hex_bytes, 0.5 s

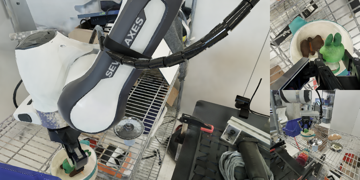R -157 484 325, 2 100 0, 61 -1 -79, 40. Camera 564, 0 61 80, 100 0 0

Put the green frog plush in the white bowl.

8007FC91080B7F8802FF8
